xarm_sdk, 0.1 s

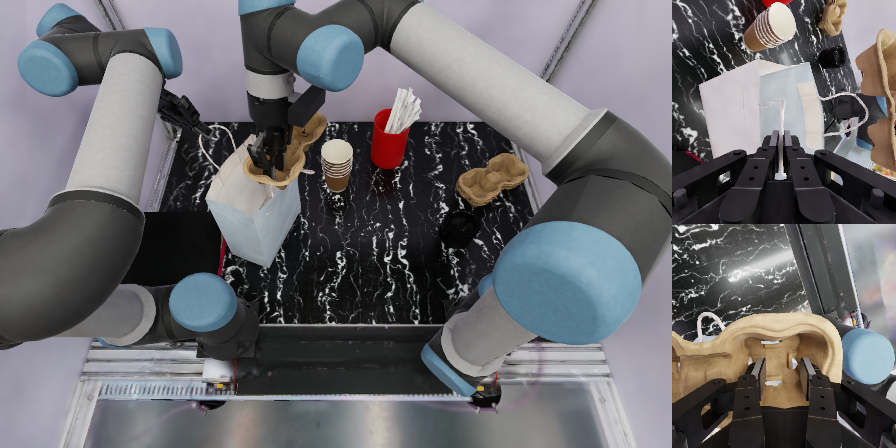R 200 154 385, -23 8 -97, -90 36 24, 32. L 328 320 353, -15 -67 -73, -41 -63 66, 4. Camera -263 40 941, 52 0 -86, -1 -100 0
right.set_servo_cartesian([200.0, 153.9, 384.6, 166.0, -0.4, -111.9])
right.set_gripper_position(324)
left.set_servo_cartesian([328.1, 319.8, 352.7, 138.0, -10.6, -23.8])
left.set_gripper_position(36)

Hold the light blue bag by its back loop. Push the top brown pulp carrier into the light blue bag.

right.set_servo_cartesian([221.6, 231.3, 377.5, 166.0, -0.3, -111.2])
right.set_gripper_position(461)
left.set_servo_cartesian([328.1, 319.9, 352.7, 138.0, -10.6, -23.8])
left.set_gripper_position(1)
